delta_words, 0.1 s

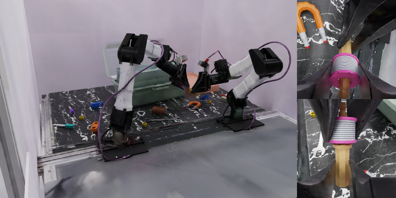R 235 460 1287, -98 15 -12, -9 15 98, 20. L 196 435 1289, 82 56 10, 46 -55 -70, 39. Camera 583, 0 37 93, 100 0 0

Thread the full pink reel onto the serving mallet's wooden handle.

R right 0 tipaway 0 close 20 L right 3 down 3 away 2 tipaway 0 close 39
